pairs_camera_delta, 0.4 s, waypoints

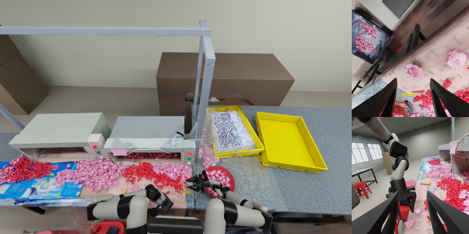R 84 436 1041, -98 -3 -19, -14 -57 81, 43. L -52 599 1099, 28 59 76, -67 -44 60, 50. Camera 1255, -1 -70 -72

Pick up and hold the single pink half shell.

R: position x=+2 y=-3 z=-2 rotation rx=+0.3 ry=-0.3 rz=+0.1 grip=+1 | L: position x=+0 y=+2 z=+2 rotation rx=+0.0 ry=-0.3 rz=+0.0 grip=+1
